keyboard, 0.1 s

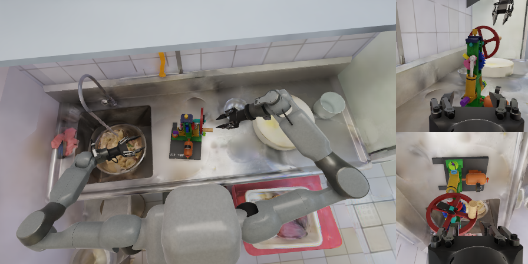R 83 911 371, -70 71 3, -4 -1 -100, 41. L -326 1061 323, 89 18 43, 44 0 -90, 69. Camera 1285, -1 94 34, 100 2 0

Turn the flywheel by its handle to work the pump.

R> d1 r1 w1 L> d1 s1 x1
